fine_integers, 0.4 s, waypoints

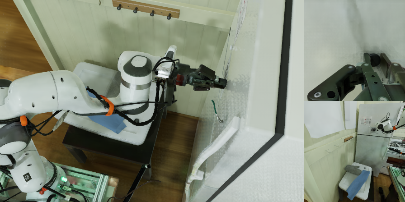R 637 353 891, 100 -1 -2, -2 0 -100, 21. Camera 534 -179 1757, -11 43 -90, 97 23 -1
63724,35307,89109,-12149,12320,-12082,2143

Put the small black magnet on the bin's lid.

63602,35458,89510,-13618,13750,-11069,0
